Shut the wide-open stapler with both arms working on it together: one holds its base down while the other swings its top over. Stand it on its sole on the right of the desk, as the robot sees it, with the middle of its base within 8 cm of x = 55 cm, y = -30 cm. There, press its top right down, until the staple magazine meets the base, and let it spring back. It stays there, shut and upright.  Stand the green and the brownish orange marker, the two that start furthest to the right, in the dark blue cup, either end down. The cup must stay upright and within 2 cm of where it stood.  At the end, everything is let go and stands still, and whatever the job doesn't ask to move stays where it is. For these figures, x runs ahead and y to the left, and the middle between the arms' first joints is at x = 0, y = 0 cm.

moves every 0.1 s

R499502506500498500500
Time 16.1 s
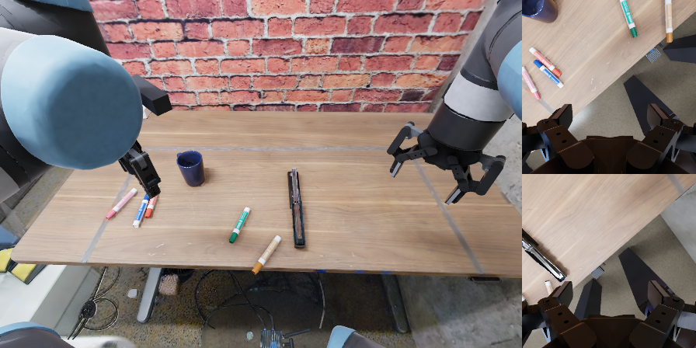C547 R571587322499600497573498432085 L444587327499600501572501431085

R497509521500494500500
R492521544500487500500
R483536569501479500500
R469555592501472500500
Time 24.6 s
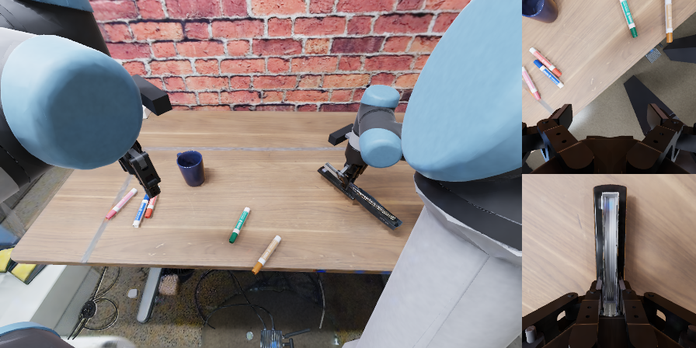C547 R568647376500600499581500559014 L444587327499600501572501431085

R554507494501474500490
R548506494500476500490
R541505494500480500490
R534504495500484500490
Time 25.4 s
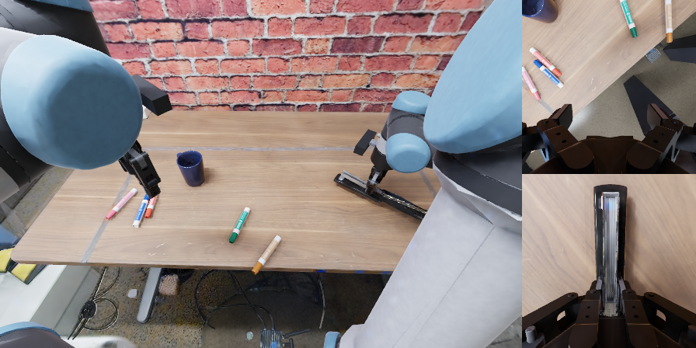C547 R585649374500600500561500580014 L444587327499600501572501431085

R503500500
R502500500
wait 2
R501504501
R500508501
R500512501
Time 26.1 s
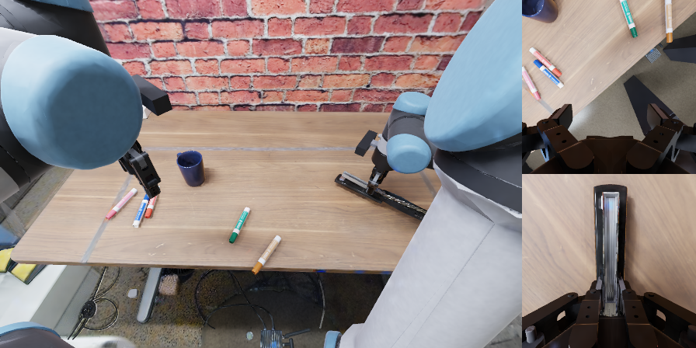C547 R585650374500600500560500580014 L444587327499600501572501431085

R500514500
R500513500
R500512500
R500509500
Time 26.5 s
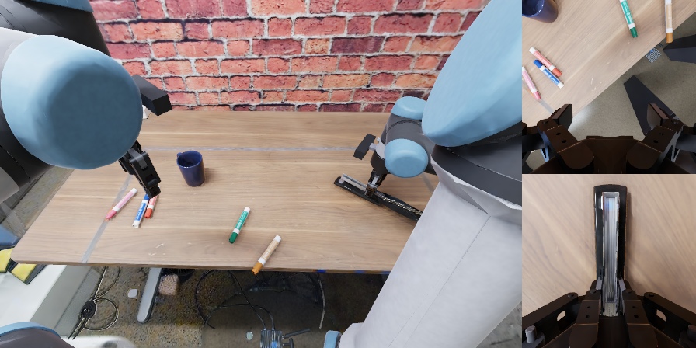C547 R585653374500600500560500580014 L444587327499600501572501431085

R500508500
R500505500
R499504500
R499502500500500500538
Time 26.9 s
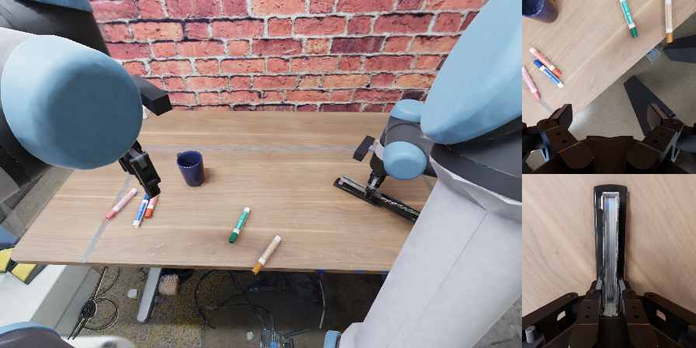C547 R585654374500600500561500580014 L444587327499600500572501431085

R499501500500500500538
R499501500500500500538
R499501500500500500538
R499496500500500500530
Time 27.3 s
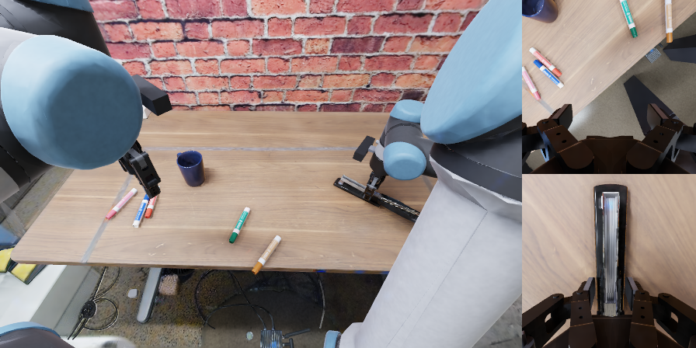C547 R585654374500600500561500580042 L444587327499600501572501431085

R499491500500500500516
R503479497503500504500
R507467495506500508500
R515460490511500514500
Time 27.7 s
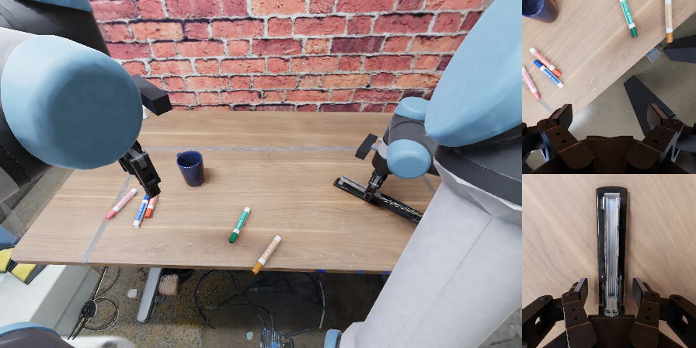C547 R586651373497600501561501580052 L444587327499600500572501431085

R521458485515500519500
R518467487513500516500
R514476490510500511500
R508485494506500506500
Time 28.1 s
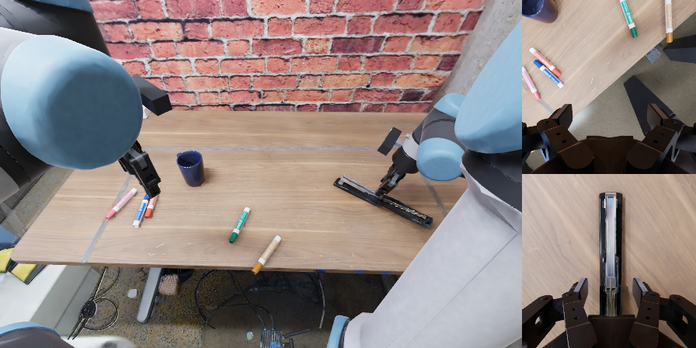C547 R590643370484598511560501580052 L444587327499600500572501431085

R505491497504500503500
R502494498
R501496499
R501497500
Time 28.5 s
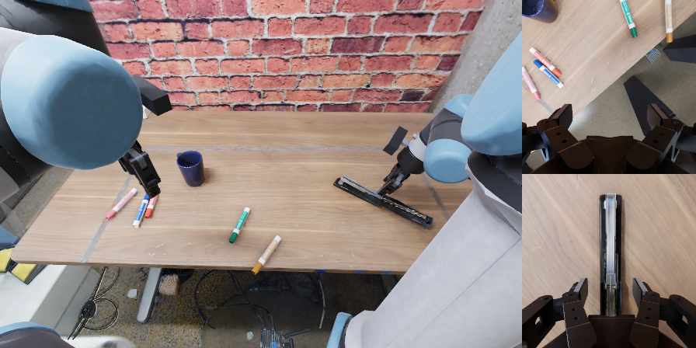C547 R591642370482597513560500580052 L444587327499600500572501431085

hold
hold
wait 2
R502502499499499501500
R508505493499498504500
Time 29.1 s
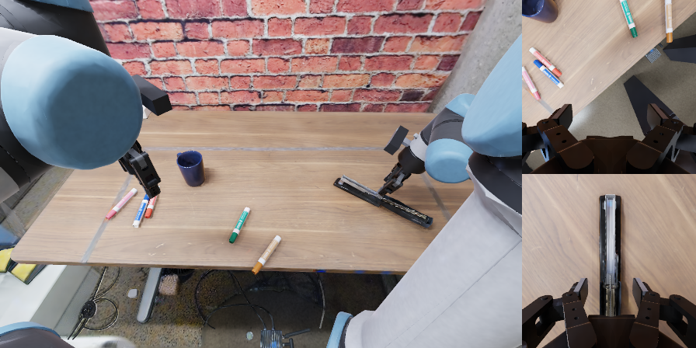C547 R591641369482597514560500580052 L444587327499600500572501431085

R517510485499497509500
R527514476501496515500
R535517468504496521500
R541517462508496526500
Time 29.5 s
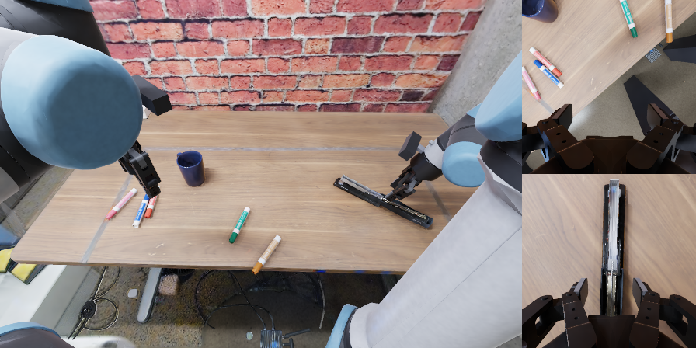C547 R597644365471595514557506582052 L444587327499600500572501431085

R546515459512497529500
R549510458517500530500
R550505460522503529500
R549500463525506526500
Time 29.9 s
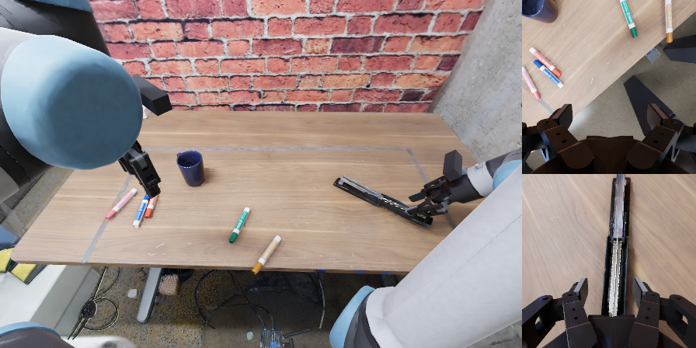C547 R608646355449583524554509583052 L444587327499600500572501431085

R547497467525508522500
R541495473523508517500
R532495480518507512500
R521497487512505507500
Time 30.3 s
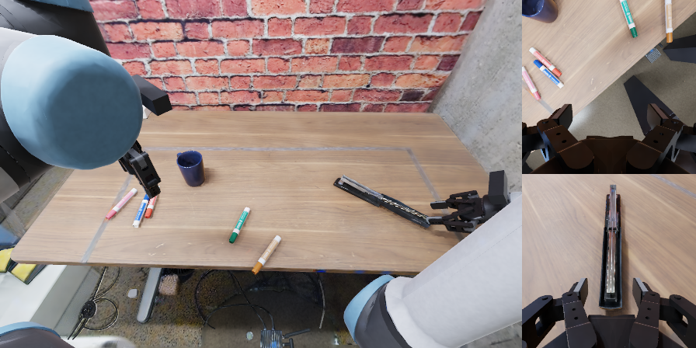C547 R619645348440568542559502581052 L444587327499600500572501431085

R512499492507503504500
R505500496503502502500
R502501498
hold
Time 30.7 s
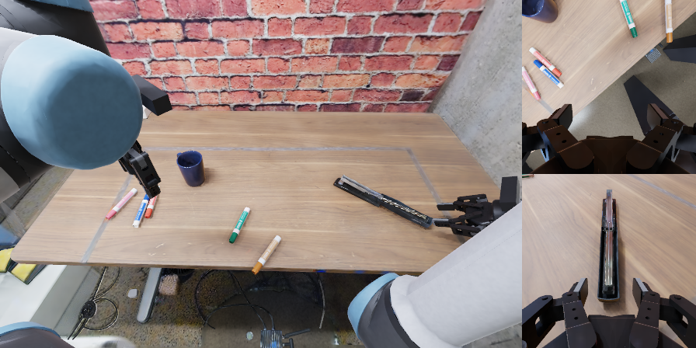C547 R621644347439565546560500580052 L444587327499600500572501431085

hold
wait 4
L503500502500501499500
L512499509499504498500
L527499520497509495500
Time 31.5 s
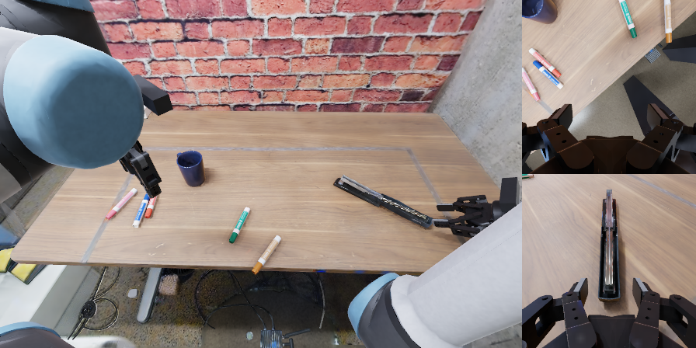C547 R621645347439565546560500580052 L445587327499600500572500430085

L545499533496516492500
L564501547494522488500
L583504560493529484500
L601510572493534480500
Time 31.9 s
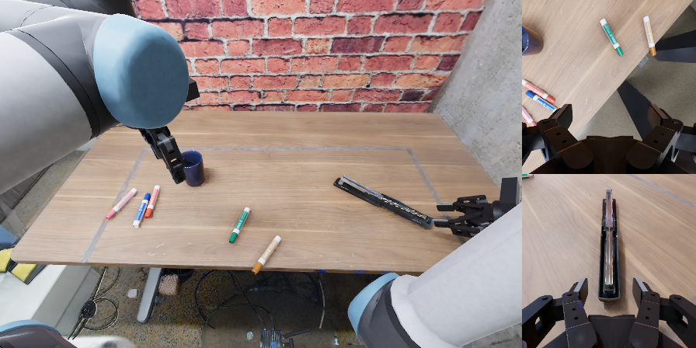C547 R621645347439565546560500580052 L456587335506600496562493422085

L583510558495527484500
L594517564495530481500
L605526569496533479500
L585522556497527482500
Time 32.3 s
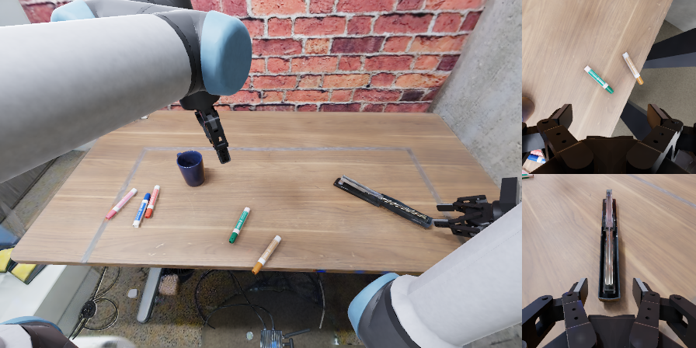C547 R621645347439565546560500580052 L481591353521597487535480408085

L599532563497531479500
L610544567498534475500
L590537553499528480500
L601550557500531476500
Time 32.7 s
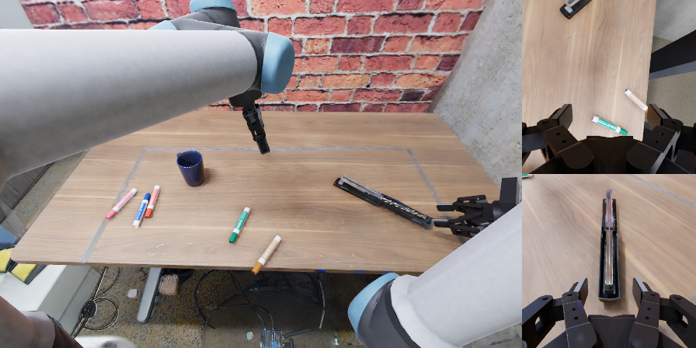C547 R621645347439565546560500580052 L504599367533592478506474404085

L608561556501532473500
L586551544501526478500
L593562545502527475500
L594571541502528473500
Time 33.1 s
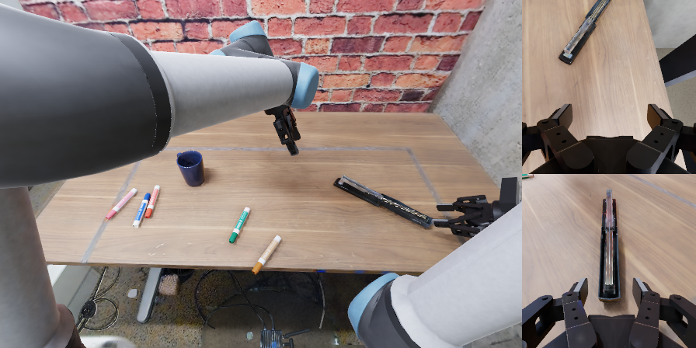C547 R621645347439565546560500580052 L527612379544584469478477405085

L598581539503529471500
L577566529503523476500
L573568525503521476500
L565567519504519477500
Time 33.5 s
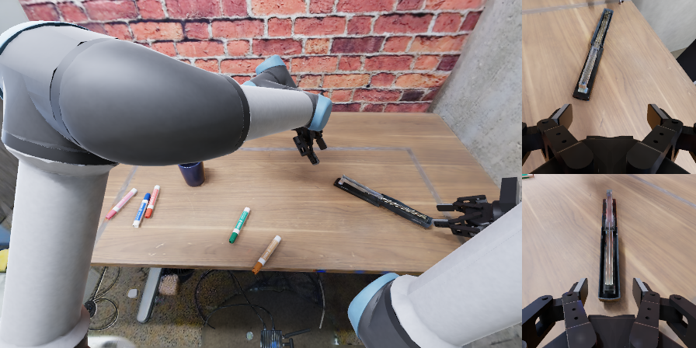C547 R621645347439565546560500580052 L547629387554574460455486412085

L560566516504518478500
L552560512504516481500
L539547508503512485500
L526531504502508490500
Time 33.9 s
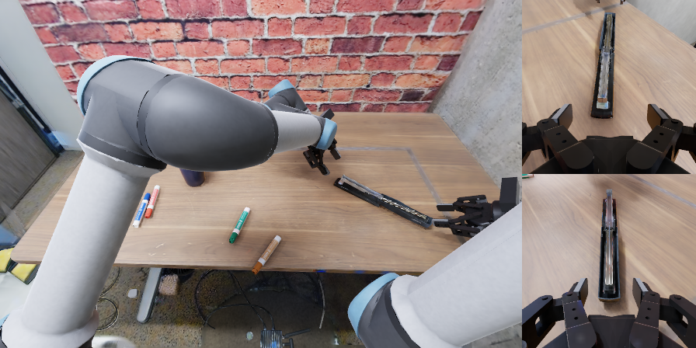C547 R621645347439565546560500580052 L558642391559567455443496418085

L515519502501504494500
L508510501501502497500
L504505501
L503503501
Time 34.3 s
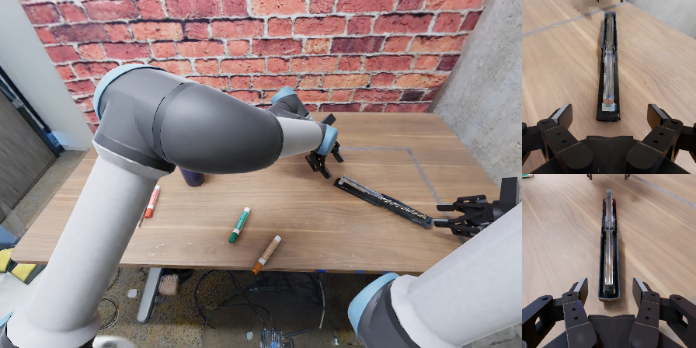C547 R621645347439565546560500580052 L562647391561565454440500420085

L502502501
L502501500
hold
hold
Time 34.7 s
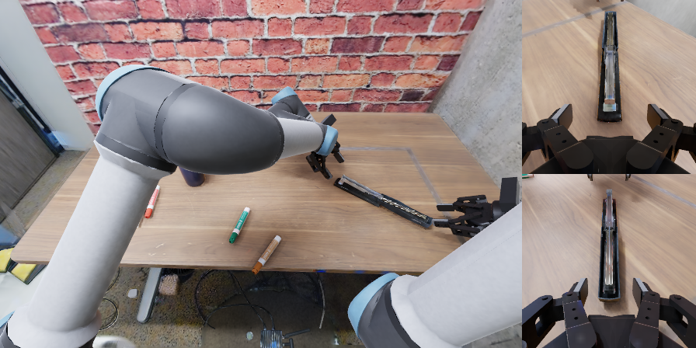C547 R621645347439565546560500580052 L562647391561564454440500420085

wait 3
R499501500 L500501500
R499502500
R498503501 L501502499
R498503501 L501503499
R497504501 L501503499
R497505501 L501504498
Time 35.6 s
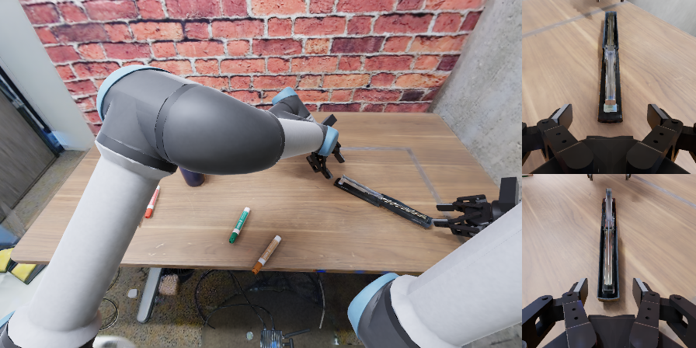C547 R621645347440565546560500580052 L563647391561565454440500420085

R496505501 L501505498
R496505501 L501505498
R496505501 L501505498
R496505501 L501505497
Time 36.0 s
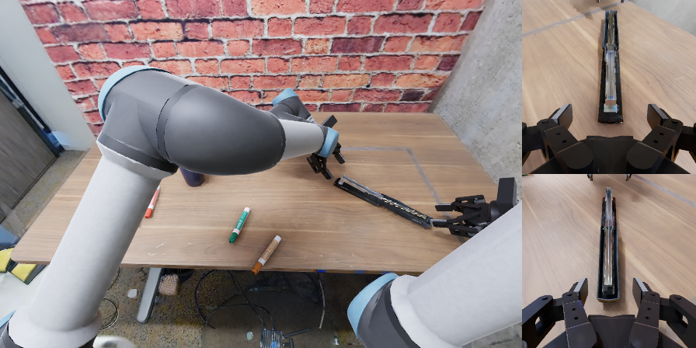C547 R621646348440565546560500580052 L563648391561565454440500420085

R497505501 L501505498
R497505501 L501505497499500500467
R496505501 L501505498499501500467
R496505501 L501505497499501500467
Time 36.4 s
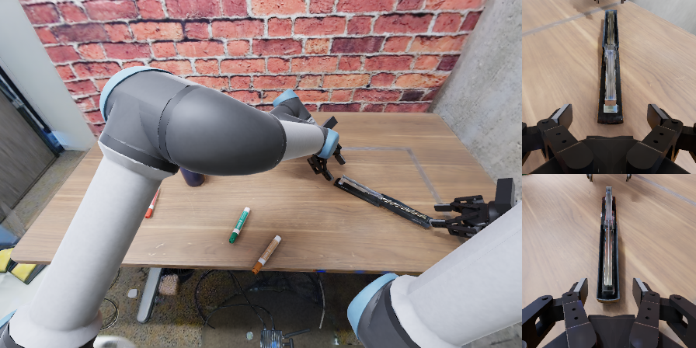C547 R620647348440565546560500580052 L563649390561564454440500420080

R496505501 L501505498
R496505501 L501504498500500500476
R496505501 L502504498500500500491
R496506501 L502504498
